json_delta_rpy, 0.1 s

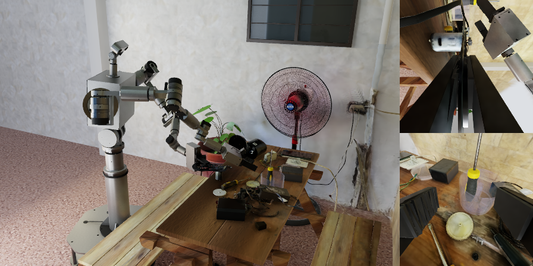R 697 -212 123, 88 9 -47, 14 -99 7, 72. L 459 -108 65, 67 -74 1, 0 1 100, 7. Camera 617 -1835 875, -10 93 -34, 99 11 0

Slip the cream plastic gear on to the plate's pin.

{"right": {"position": {"x": -0.7, "y": 0.4, "z": -4.8}, "rotation": {"roll": 0.2, "pitch": 4.0, "yaw": -1.2}}, "left": {"grip": 0.01}}
